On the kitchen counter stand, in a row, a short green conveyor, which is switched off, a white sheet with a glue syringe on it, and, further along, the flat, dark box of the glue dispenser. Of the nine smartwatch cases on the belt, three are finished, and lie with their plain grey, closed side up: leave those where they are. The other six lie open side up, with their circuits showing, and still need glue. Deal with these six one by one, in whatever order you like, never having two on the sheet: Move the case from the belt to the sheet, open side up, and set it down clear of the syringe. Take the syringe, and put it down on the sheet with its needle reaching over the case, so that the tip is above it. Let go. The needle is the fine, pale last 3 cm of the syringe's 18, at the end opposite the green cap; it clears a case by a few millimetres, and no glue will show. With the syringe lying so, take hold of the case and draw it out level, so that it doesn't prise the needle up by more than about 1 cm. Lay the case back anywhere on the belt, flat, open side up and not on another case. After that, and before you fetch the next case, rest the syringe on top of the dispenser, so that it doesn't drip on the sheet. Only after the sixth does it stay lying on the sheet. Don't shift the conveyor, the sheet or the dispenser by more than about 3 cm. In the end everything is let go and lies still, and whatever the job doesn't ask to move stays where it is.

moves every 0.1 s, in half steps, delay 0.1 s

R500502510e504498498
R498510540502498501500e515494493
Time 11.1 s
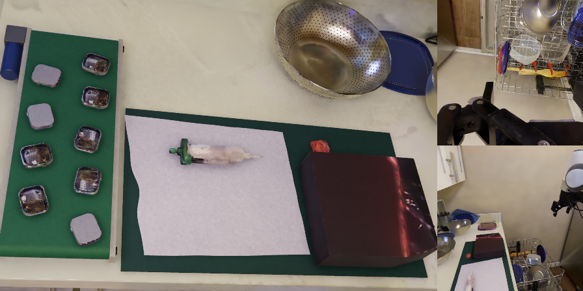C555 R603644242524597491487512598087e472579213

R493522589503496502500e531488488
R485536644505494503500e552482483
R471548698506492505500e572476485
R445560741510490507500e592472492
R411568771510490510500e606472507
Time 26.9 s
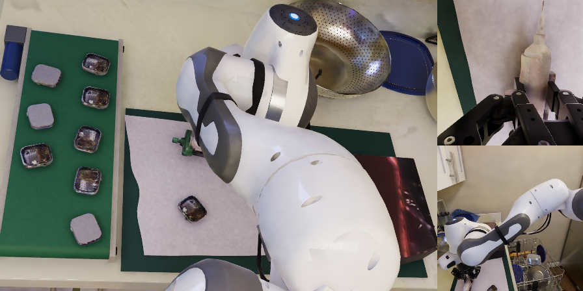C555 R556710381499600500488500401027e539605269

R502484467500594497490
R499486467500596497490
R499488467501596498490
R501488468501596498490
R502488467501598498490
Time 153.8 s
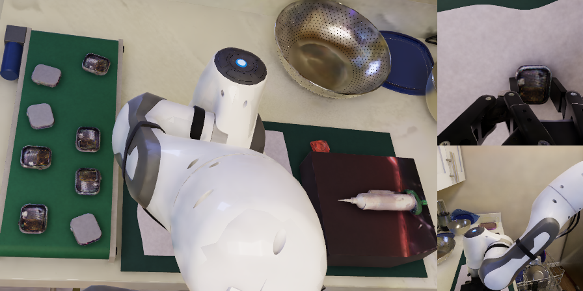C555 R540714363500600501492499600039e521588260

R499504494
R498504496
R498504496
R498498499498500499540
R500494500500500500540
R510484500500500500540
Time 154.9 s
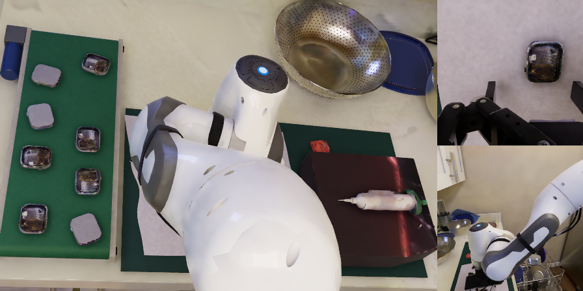C555 R549712359501600501493499600085e523587258

R663436516
R668440520
R666446526
R668454530
R669458532500496503500
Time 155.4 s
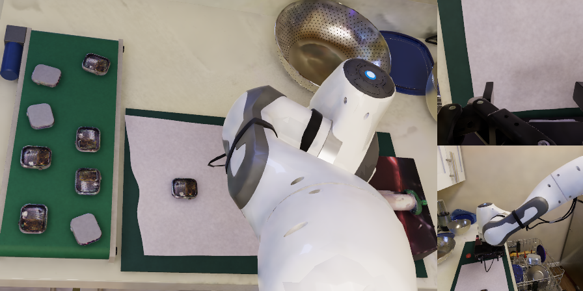C555 R581701355501600501493500600087e530589256

R673460533
R669462535
R665464535
R639472536
R616480537
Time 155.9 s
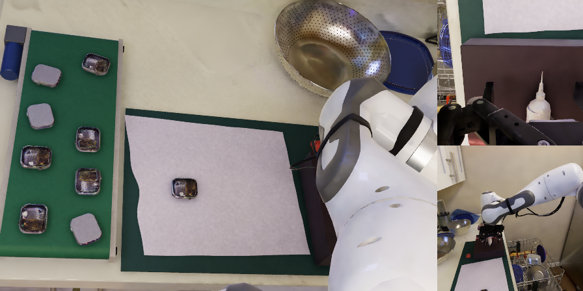C555 R611694353501600500492500600087e541597259

R586492537
R566500535
R543506533
R528510530
R519504526
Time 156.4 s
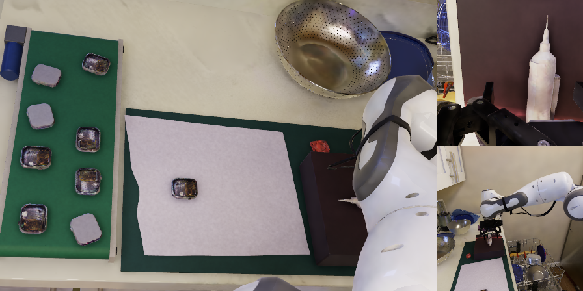C555 R624695355501600500491500600087e548605263

R514496522
R512490521
R510488520
R510490520
R509490519
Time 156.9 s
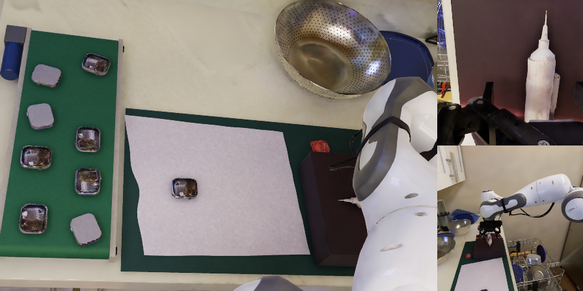C555 R624696356500600500491500600087e549607264

R510490520
R510486520
R511484515
R509484511
R506490505
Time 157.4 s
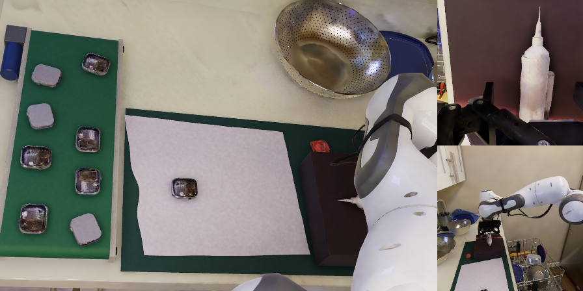C555 R625696358500600500491500600087e550609265

R503496500
hold
R500502497
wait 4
R500520497498502499460
R500540497498502499460
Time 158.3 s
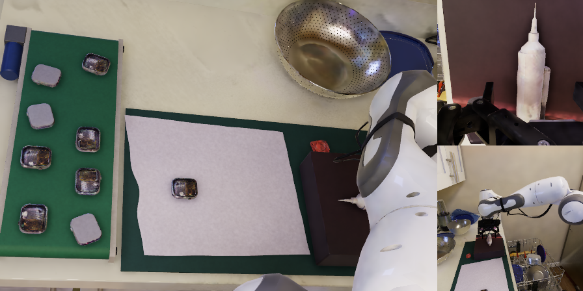C555 R626695358500600501491499600086e550610265

R500538497498502499460
R501528498498502499460
R504510501500502497460
R505498503501502496460
R505494503501502496460
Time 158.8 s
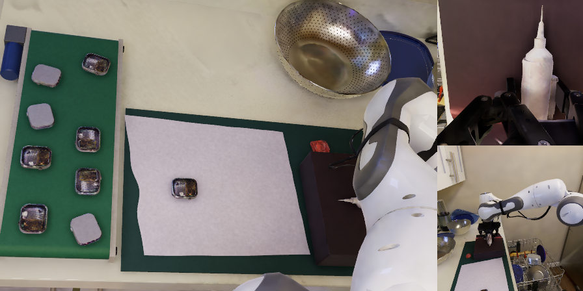C555 R625700358498600499491501600040e551612266

R506496502501502496464
R504496501501502496472
R504496501501502496473
R499480502501502496473
R490464503
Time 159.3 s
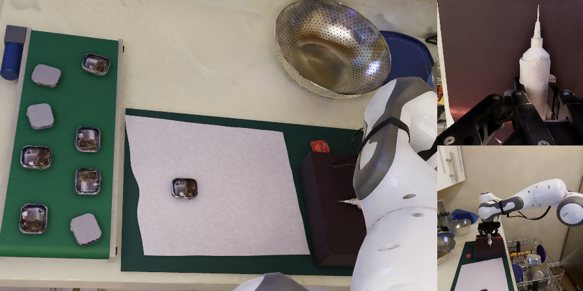C555 R625699358498600499491500600027e550611266

R449452505
R408444508
R357456508
R323468503
R306482496
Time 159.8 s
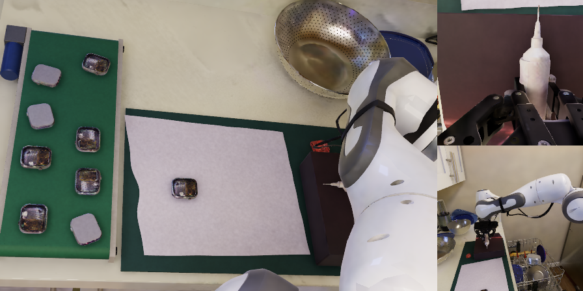C555 R613693363498600501492499600027e545605265

R302492488
R308508480
R314522477
R347550476
R377574476
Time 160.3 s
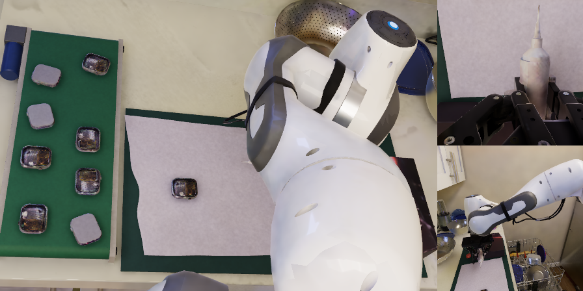C555 R576694368498600500491500600027e532594262

R424580475
R458578477
R485562480
R497550488
R503538492
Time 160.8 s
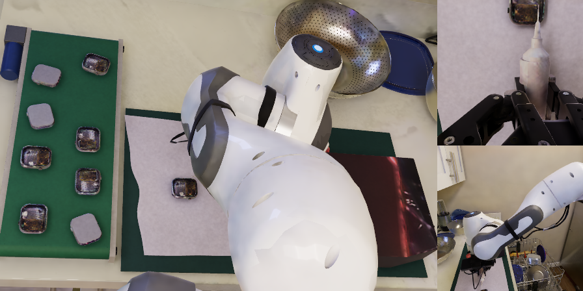C555 R562708365499600499491501600027e528592262

R505530496
R505522496
R507518497
R507512497
R508508496
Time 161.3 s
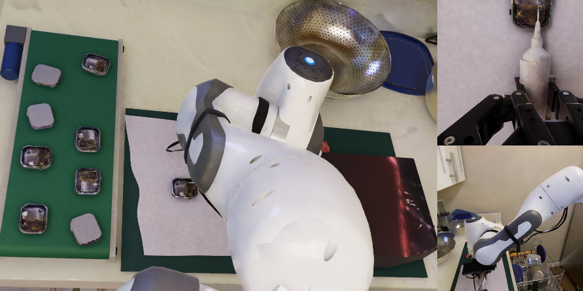C555 R561713365499600499491501600027e529593263

R508506496
R508506496
R508504496
R508504496
R505504496
R502502497
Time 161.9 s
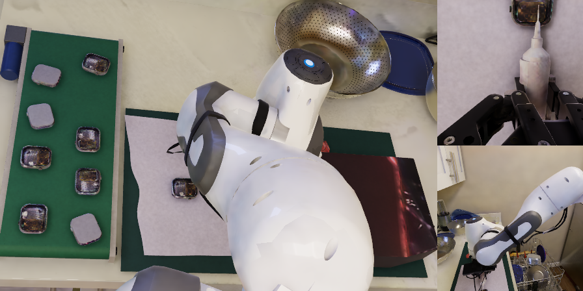C555 R562713365499600500492500600027e529593263

hold
hold
hold
hold
hold
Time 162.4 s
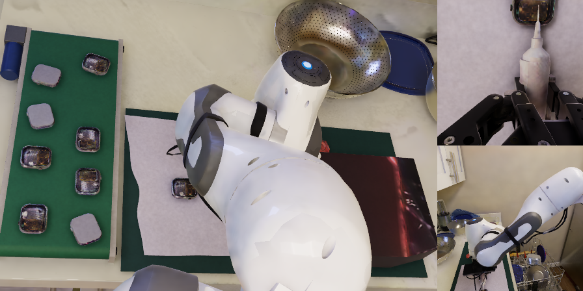C555 R562714365500600500492500600027e528593263

hold
hold
hold
hold
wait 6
R498498499500500500540
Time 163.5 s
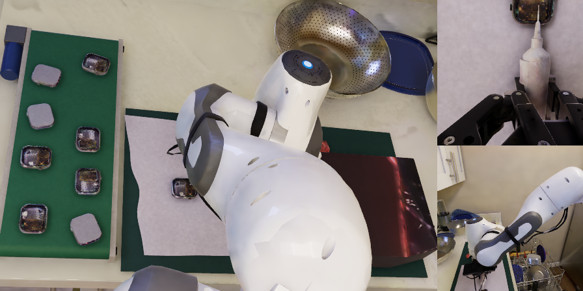C555 R562713365500600500492500600027e528593263

R500496500500500500540
R486498500500500500540
R470500498500500500540
R437504492500500500540
R409506489500500500534
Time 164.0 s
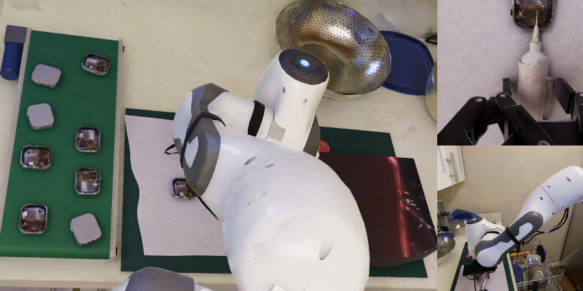C555 R560713365500600500492500600058e527592263

R405504488500500500525
R411504487500500500515
R435502488502502501507
R455502490
R470502493
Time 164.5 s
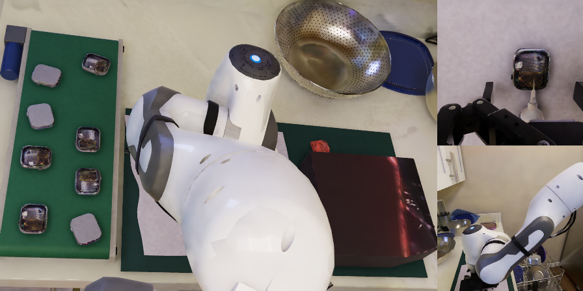C555 R544714363500600499492501600087e522590261

R478502496
R484502501
R489500502
R492500504
R495500504
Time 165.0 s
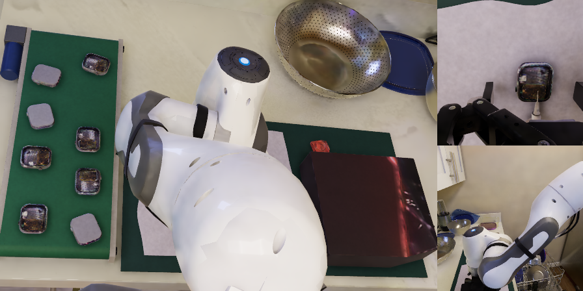C555 R541714362500600499492501600087e521588260

R494500505
R495502506
R497502505
R498502503
hold
hold
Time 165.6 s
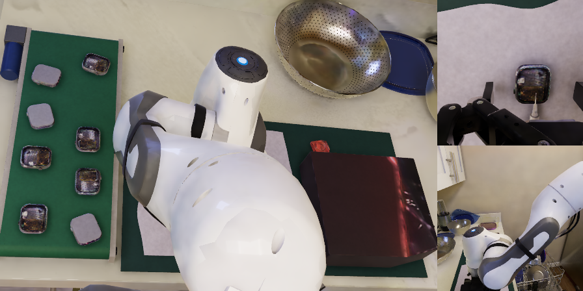C555 R540714362500600500492500600087e521588260

hold
hold
hold
hold
R499504502500498500460
R498504499500496500460
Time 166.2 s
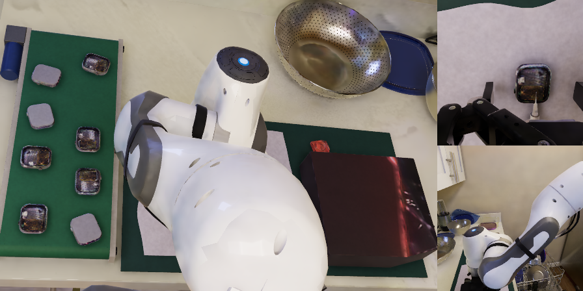C555 R541714362500600500493500600086e521588260

R500504500500496500460
R500504500500496500460
R502502501500496500460
R502502501500496500460
R503502500500496500460
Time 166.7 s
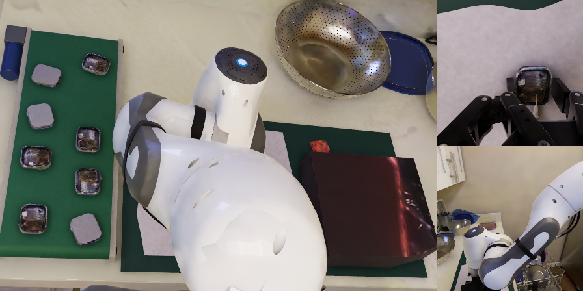C555 R540714362500600500492500600042e521588260

R503502500500498500460
R488498499500498500460
R474494499500498500460
R458492497
R447490494
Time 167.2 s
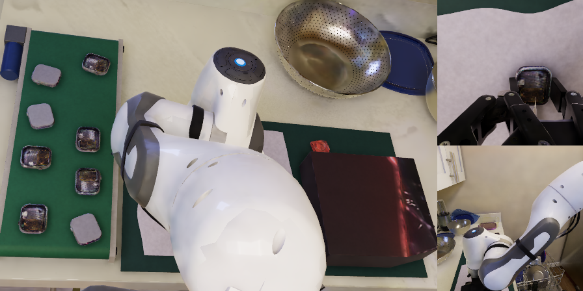C555 R539714362500600500491500600039e521588260

R446468493
R449448493
R440426516500506497490
R429412533497508498490
R408412567497508498490
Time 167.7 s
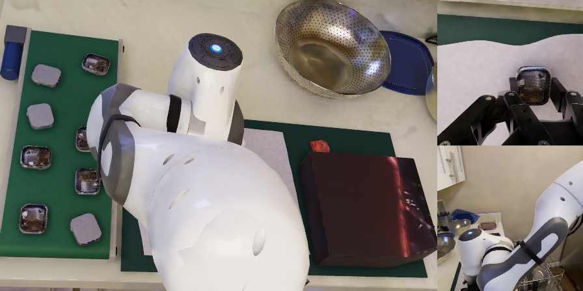C555 R529709364500600502488498599039e518587259

R394420596496508499490
R388438614496508499490
R388460629494508498490
R401488624493508500490
R414508616493508500490
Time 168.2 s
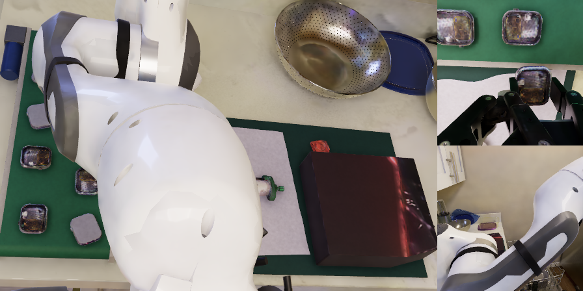C555 R509695380500600503489497599039e513590264

R438528593493508500490
R456538575494506498490
R474540550494506498490
R486536534494506498490
R493526520495506497490
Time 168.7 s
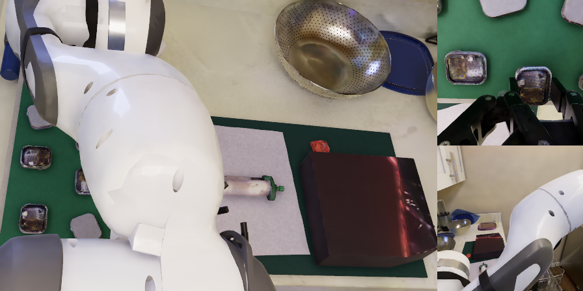C555 R498700394499600502489498599039e511601276

R496518512495506497490
R496512509497506498490
R495508506498506496490
R495504506498506496490
R495502506498506496490
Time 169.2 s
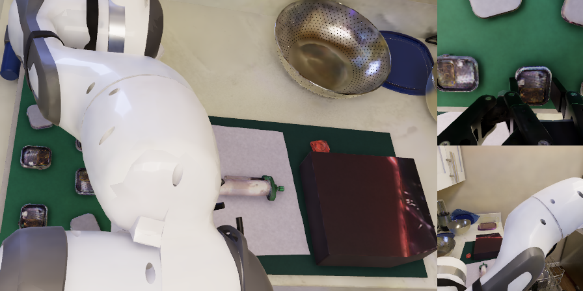C555 R498704395499600501489499599039e511604279

R495502506498506496490
R495502506498506496490
R495500506498506496490
R495500506
hold
hold
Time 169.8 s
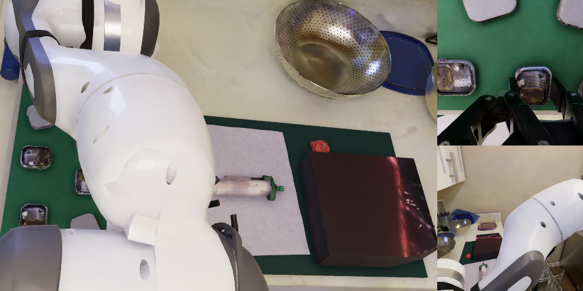C555 R497704396500600501492499600039e510605280

hold
hold
hold
hold
hold
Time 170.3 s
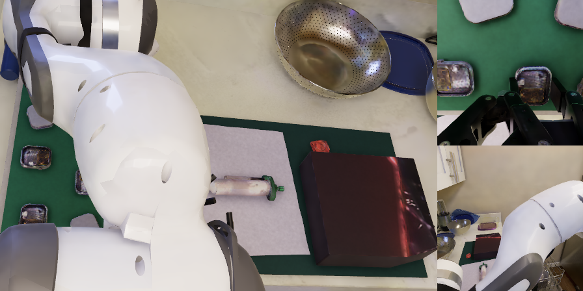C555 R497704396501600500492500600039e509606280

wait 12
R501498498500500500540
R500494500500500500540
R507482497500500500540
R513472495500500500540
R547468479500500500532
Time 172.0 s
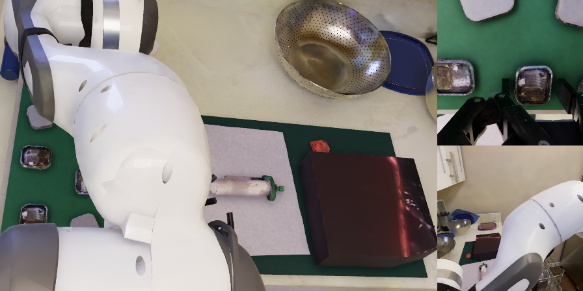C555 R498704396501600500493500600060e510605280

R577466462500498500522
R615476440502496501513
R637488419
R647498408
R646504406502496504500
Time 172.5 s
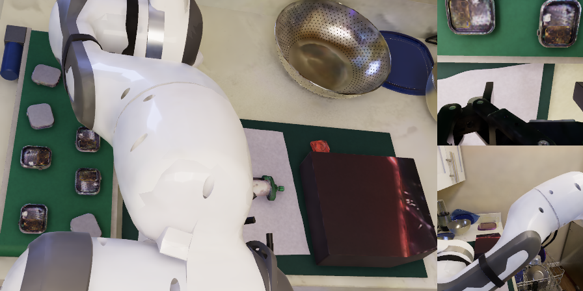C555 R517701390502600498493502600087e516601275

R642506405505496503500
R637506409505494503500
R629508413505494503500
R623508418505496503500
R598508432508496503500
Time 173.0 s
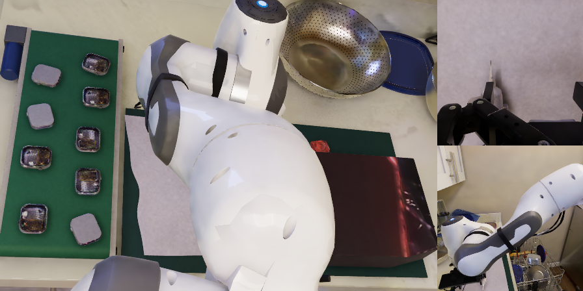C555 R549705374502600497492503600087e524594267

R576508446508496503500
R546508464508496503500
R525508476508496503500
R505508489508496503500
R496508495506496502500
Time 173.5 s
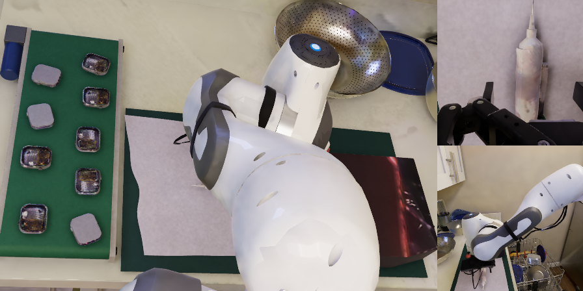C555 R564709365501600497492503600087e529593263

R491502499506498502500
R490498503506498502500
R492496504507498500500
R494494505507498500500
R494494505507498500500
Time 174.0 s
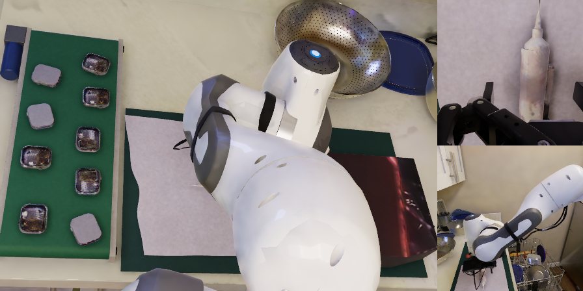C555 R564710364501600497491503600087e529593263

R492494504506498502500
R492492501506498502500
R494492498
R497492498
R500496497
